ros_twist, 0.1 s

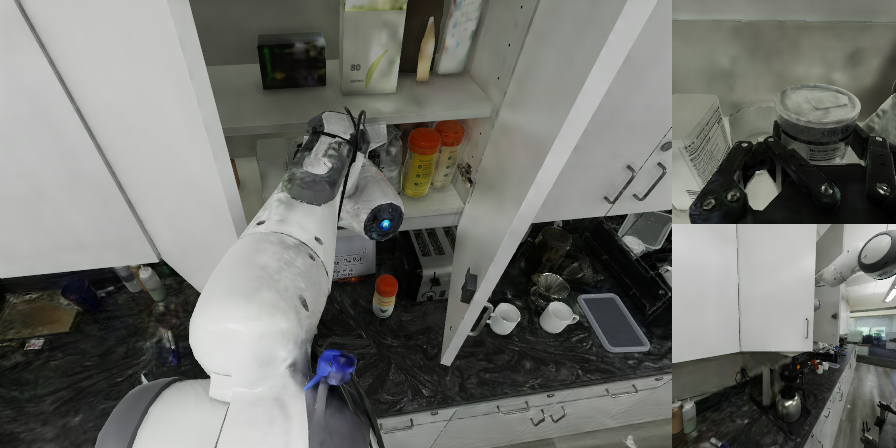R 871 -7 678, 93 27 -26, 28 -96 1, 68. Camera 153 -60 1166, 70 6 -72, 9 -100 0

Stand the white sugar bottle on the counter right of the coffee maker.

twist: {linear: {x: -0.001, y: 0.001, z: 0.011}, angular: {x: 0.00, y: 0.00, z: 0.00}}
gripper: {position: 0.029}
